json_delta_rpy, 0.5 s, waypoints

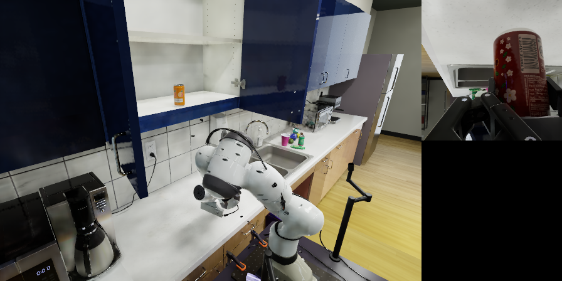R 438 -164 115, 20 -82 -54, 97 23 1, 58. Camera -258 683 888, 65 -67 -37, -72 -70 0

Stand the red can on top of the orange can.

{"arm": {"position": {"x": -13.9, "y": 6.3, "z": 22.5}, "rotation": {"roll": 2.3, "pitch": 1.4, "yaw": -1.0}, "grip": 0.19}}
